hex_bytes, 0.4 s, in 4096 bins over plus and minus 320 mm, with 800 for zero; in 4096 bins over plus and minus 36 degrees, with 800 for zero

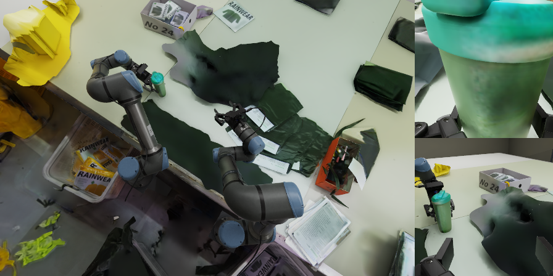R 77 1024 546, -49 26 83, 86 0 51, 88. L -309 1256 800, 81 31 -50, -52 0 -85, 70. Camera 1334, 0 94 33, 100 0 0

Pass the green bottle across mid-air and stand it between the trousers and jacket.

8487FF7968008008000008048067FA800800800000
